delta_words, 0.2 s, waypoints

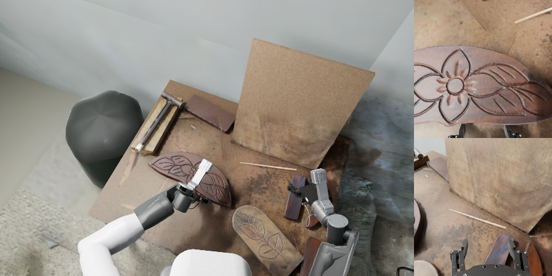R 383 1099 416, -17 58 80, 98 0 20, 70. L -9 1269 419, 19 93 32, 86 0 -52, 70. Camera 1292, 2 88 48, 100 -2 0

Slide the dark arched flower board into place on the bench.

L left 1 up 2 away 3 tipaway 0
